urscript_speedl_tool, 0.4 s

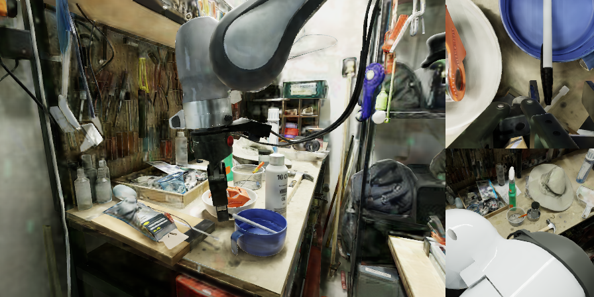R -3 204 409, 12 99 0, 4 0 -100, 44. Camera 276, 0 19 98, 100 1 0

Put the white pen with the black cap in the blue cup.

speedl(in_tool([0.007, 0.001, -0.064, 0.00, 0.00, 0.00]), a=5)
rq_move(129)
